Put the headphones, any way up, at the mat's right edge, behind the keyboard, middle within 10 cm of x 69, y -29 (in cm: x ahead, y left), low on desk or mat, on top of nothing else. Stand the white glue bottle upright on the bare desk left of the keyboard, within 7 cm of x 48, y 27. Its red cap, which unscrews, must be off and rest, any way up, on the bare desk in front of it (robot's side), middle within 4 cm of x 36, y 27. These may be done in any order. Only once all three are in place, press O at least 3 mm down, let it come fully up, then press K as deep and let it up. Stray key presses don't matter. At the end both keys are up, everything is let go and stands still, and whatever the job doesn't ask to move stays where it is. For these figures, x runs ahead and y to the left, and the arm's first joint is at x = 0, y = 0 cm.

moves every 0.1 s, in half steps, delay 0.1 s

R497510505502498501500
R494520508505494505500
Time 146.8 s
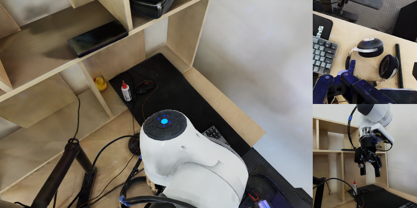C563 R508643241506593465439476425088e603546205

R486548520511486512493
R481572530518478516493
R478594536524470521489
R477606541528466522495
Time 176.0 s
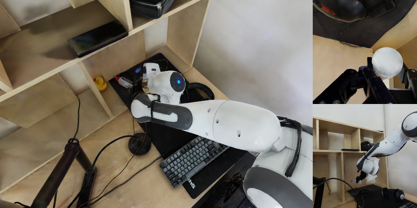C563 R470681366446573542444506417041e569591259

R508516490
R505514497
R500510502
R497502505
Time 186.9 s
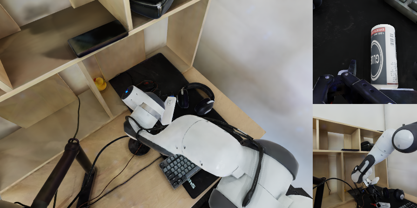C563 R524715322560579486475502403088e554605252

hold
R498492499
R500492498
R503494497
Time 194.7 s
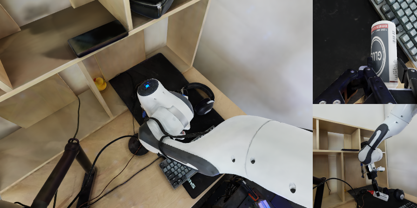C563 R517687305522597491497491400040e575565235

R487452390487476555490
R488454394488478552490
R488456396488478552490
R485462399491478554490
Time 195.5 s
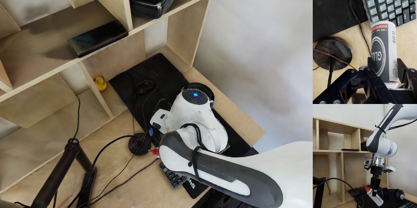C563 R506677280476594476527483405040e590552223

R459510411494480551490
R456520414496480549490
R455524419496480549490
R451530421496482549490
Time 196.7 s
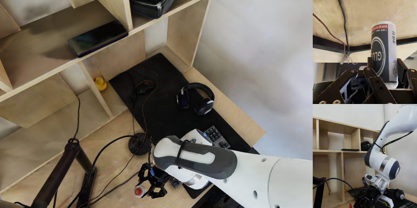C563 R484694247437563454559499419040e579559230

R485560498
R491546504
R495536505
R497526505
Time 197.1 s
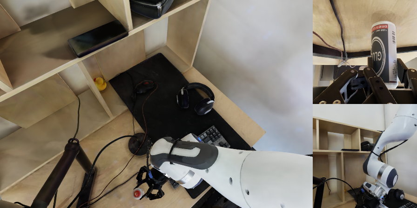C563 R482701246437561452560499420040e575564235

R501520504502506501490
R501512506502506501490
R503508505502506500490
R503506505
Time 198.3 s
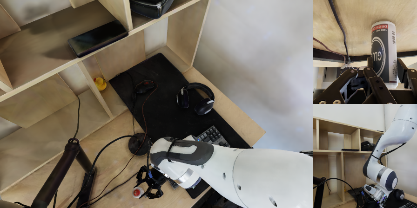C563 R481704247435561454557500418040e573566237

R505498497
R505498497
R505498497502498500538
R503498497502498500538
R502498500502500500538
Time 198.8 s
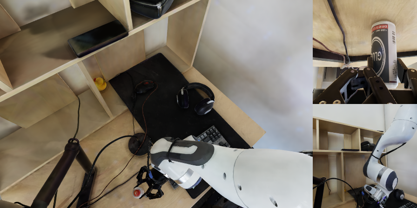C563 R482704247435561454558500418047e574566237

R500498500500500500531
R501488504501504496522
R504478507500508494513
R511454512500520484505
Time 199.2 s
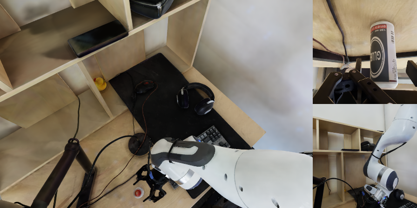C563 R482704247435562455557500418078e575564235

R518432514498530476500
R519420512499536469500
R520416507498540466500
R518428500499540463500
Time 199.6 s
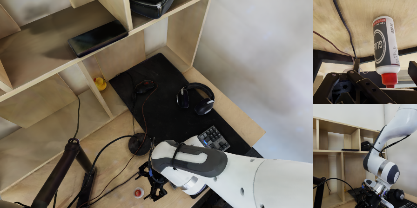C563 R484695251437570466542494410077e580558228

R515442494499538463500
R508460490497538464500
R503474489497538464500
R500482490498538466500
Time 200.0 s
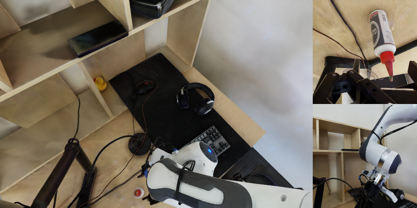C563 R486687250445580478522489403077e585553218

R496486493498540466500
R494486493498540466500
R492486494498540466500
R492486494498540466500
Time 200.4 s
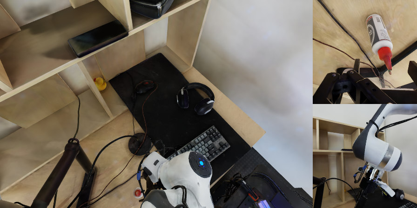C563 R485685249456589487502487401077e586552214

R495486497498542468500
R498486499498544468495
R498488499498544466495
R499488496497542464488
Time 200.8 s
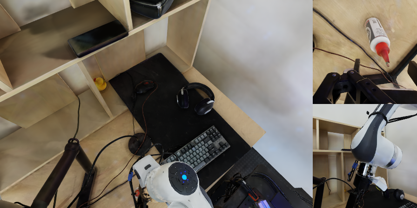C563 R484682248469595495480488403072e587551212

R496486499497542464492
R493484504497542464487
R493486506499542461493
R492488510499540463490
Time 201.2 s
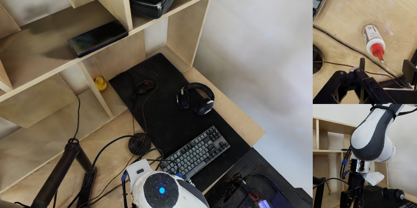C563 R484679246483599498460491409057e587551211

R491494513501536465500
R489502515501528471500
R490510519502522477500
R493514520501516481500
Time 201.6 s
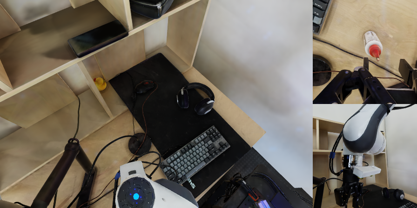C563 R483676245494600499447496415052e585551211

R497516519502510485500
R497514519503506487500
R499512519503504489500
R498512517503504489500
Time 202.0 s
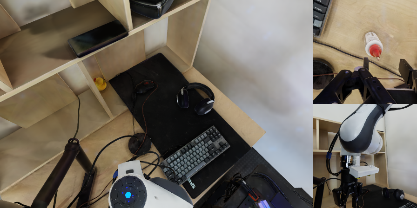C563 R483677246497600499444497417052e583552211

R497510513502504491500
R496508509503502495500
R497506505
hold
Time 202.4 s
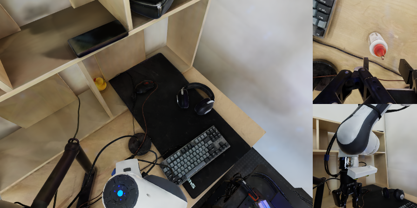C563 R483678247500600500443500418052e581553212

hold
R504496499
R504496499
R504496499
R504496499
R504496499
R504496499
R504496499
R504496499
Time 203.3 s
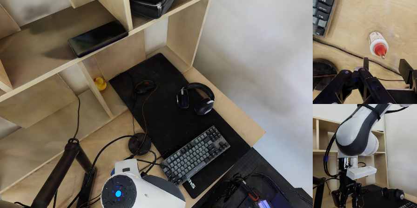C563 R482678248501600500443501418052e580554212

R504498499
R504500499
R506502499
R506502499
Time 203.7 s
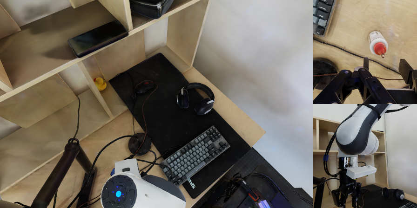C563 R482678248500600501443501418052e581553212

R504502499
hold
hold
hold
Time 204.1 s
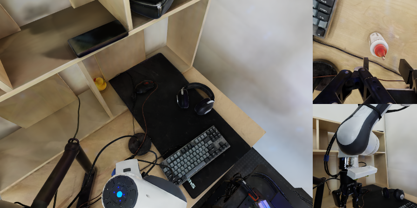C563 R483678247501600500443501418052e581553212

hold
R500508498
R500518498
R501538496
R499554494
R493566496
R489570497
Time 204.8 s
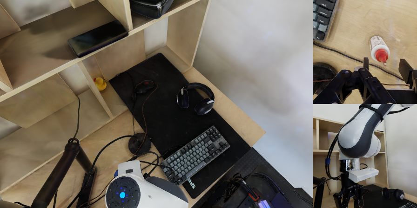C563 R485682246501600500443501418052e580554212

R485564498
R483556498
R483542498
R483532498
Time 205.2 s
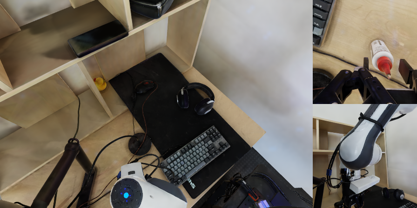C563 R486690246502600500443501418052e576556213

R483522498
R483516498
R483512498
R483512498
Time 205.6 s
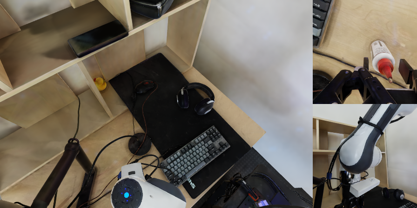C563 R485691246501600500443501418052e575556214

R485512498
R489510499
R492506500
R494500501
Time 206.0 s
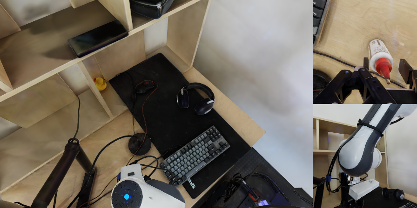C563 R484693246500600500444501417052e574557214

R495498503
R497496503
hold
hold
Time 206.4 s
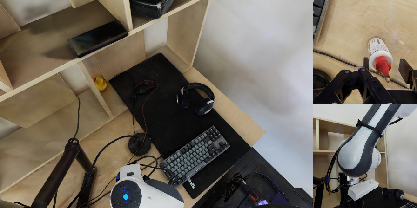C563 R483692246500600501443500418052e574557214

hold
hold
R502500500498500499460
R502500500498500499460
R502500500498500499460
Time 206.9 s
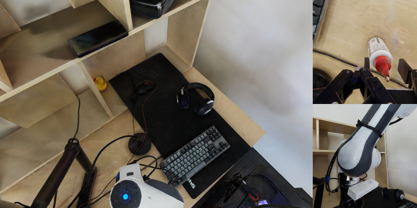C563 R483693246500600501443500418041e574557214

R504500499498500499460
R504500499498500499468
R502500500500500498475
R502508500500500500475
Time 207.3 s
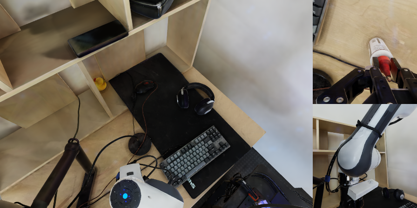C563 R483693246501600500443501418025e574557214

R500516498500500500475
R501516498500470500490
R501516498500440500490
R502516500500404500490
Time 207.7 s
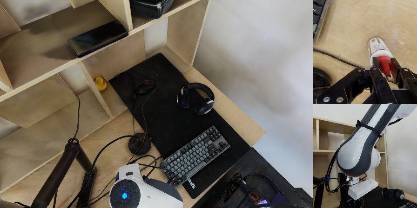C563 R483693246500600500452500412025e574557215

R502516500500380500490
R502516500500364500490
R501516498500356500490
R501516498500352500490
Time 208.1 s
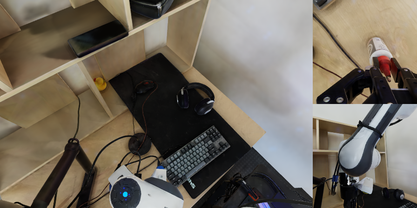C563 R483693247500600500513500401025e574557217

R501516496500352500490
R501516496500370500490
R500516494500386500490
R501510496500424498490
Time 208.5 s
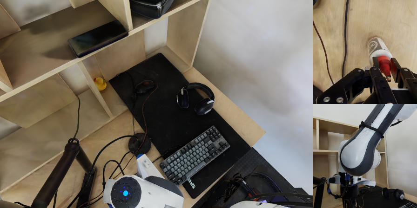C563 R483693246499600500572501431025e575558219

R503506497501456498490
R503498497501478498490
R504490499502488500490
R504478499502492500490
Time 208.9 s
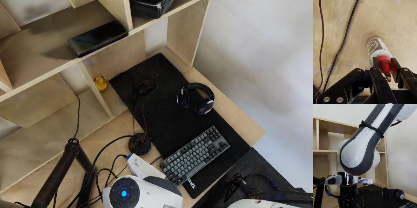C563 R483692246500600500583500444025e575558220

R504466501502494500490
R504452501
R504442501
R506452499
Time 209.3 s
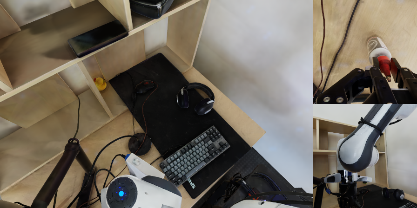C563 R483689246501600500583499445025e576557219

R505466497
R507480496
R507488496
R507492496
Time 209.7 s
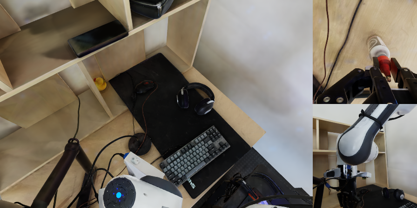C563 R483685247501600501583500445025e578556218

R507492494
R507492494
R507494494
R507496494
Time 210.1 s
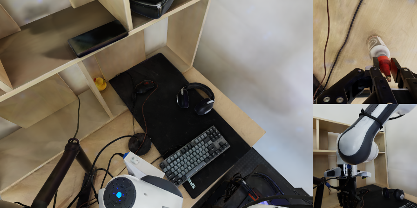C563 R483685246501600501584500446025e579555218

R505498497
R503500497
hold
hold
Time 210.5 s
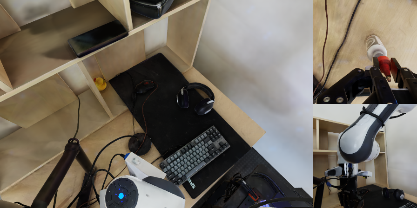C563 R484684246501600501584500446025e579555217

R496502501
R496502501
R496502501
R496502501
R496502501
R496502501
R496502501
R506502490500506502490
R516502480500510502490
R545502450500526500490
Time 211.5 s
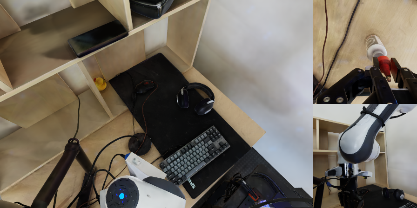C563 R484685245500600500584500445025e580554216

R570498425500538500490
R585504411502548500490
R592510405504554501490
R584532417504556501490
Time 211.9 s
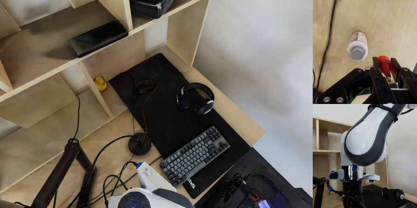C563 R493687234501600499571499430025e584552212

R575550430504558501490
R556578451502558501490
R537600468502558500490
R520612483502552500490
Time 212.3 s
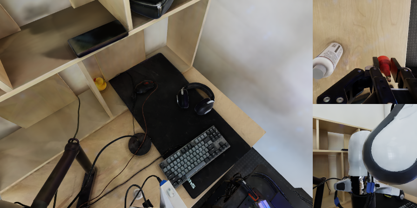C563 R502696225500600499548500412025e585551210

R506620492501546498490
R500610498501534498490
R494600501501526498490
R490576502501516498490
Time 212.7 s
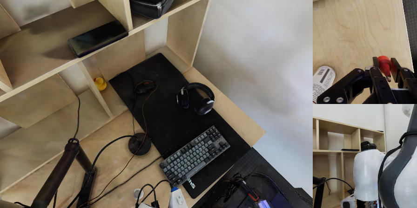C563 R505711223500600499530499405025e577555214

R486556503504508499490
R485538506
R485526506
R487518505
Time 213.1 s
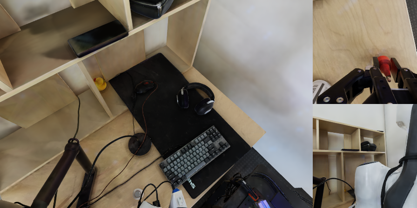C563 R505717223500600499527499404025e571559216

R487512505
R489510507
R489510507
R493510504
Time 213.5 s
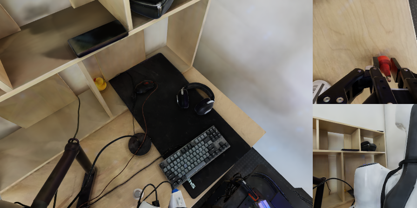C563 R504718224500600500527500404025e570560216

R494508501
R498506500
hold
hold
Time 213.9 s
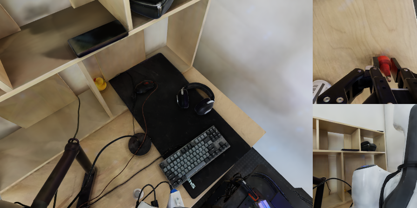C563 R503719224500600501526501404025e569561216

hold
R502496500
R502496500
R502496500
R502496500
R502496500
R502496500
R502496500500500500521
R502496500500500500521
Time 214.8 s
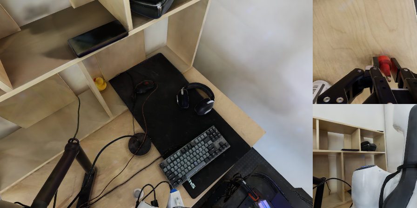C563 R503719224500600501526501404025e568561216

R502496500500500500521
R502496500500500500514
R502480500500500500506
R502466500
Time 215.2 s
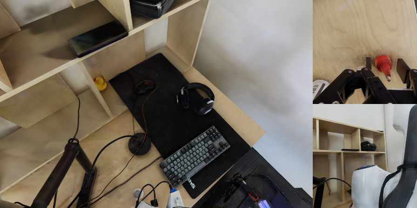C563 R503719224500600501526501404046e570560216

R506428500
R511394501497502497500
R527388516496512493500
R541394531496518491500
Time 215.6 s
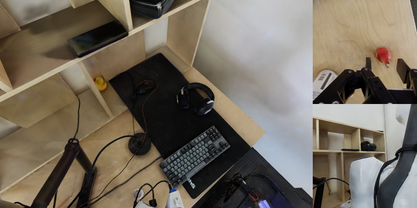C563 R502708225501600501524501403046e576556214

R561426553493530487500
R572456564490538484500
R576478574489544482500
R575490578489548480500
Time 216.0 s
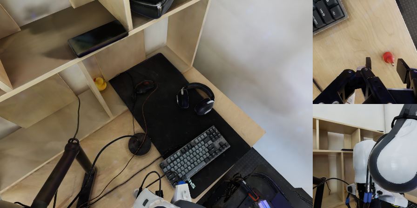C563 R510698235508600499507498400046e586551212

R571492577487552481493
R565490577487554481493
R558486576487554481486
R554486577487554481492
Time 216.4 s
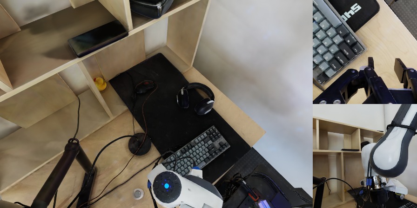C563 R522696248517598492481495402037e589551214

R552486576487554481485
R552488576487554481492
R550494576487554481486
R548498577487554481492
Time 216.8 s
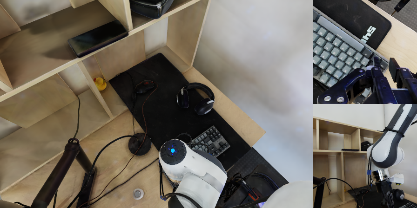C563 R532693261523596483456495410022e590551218

R547500579487554481484
R545500580487554481489
R545502580485554481486
R543502580485554481493
